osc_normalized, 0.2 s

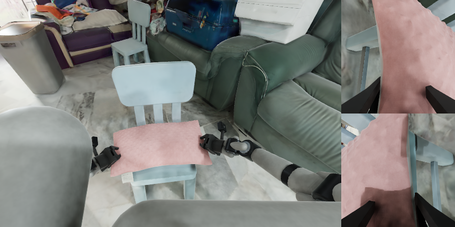R 549 -73 344, 56 64 -52, 9 -67 -74, 41. L 492 304 335, 74 -43 -51, 12 -66 74, 43. Base. Camera 61 58 1005, 72 1 -69, 2 -100 0

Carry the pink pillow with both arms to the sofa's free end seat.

[-0.007, 0.031, -0.010, 0.009, -0.009, 0.027, 1.00, -0.007, 0.004, -0.030, 0.003, 0.004, -0.003, 1.00, 0.000, 0.000, 0.000]
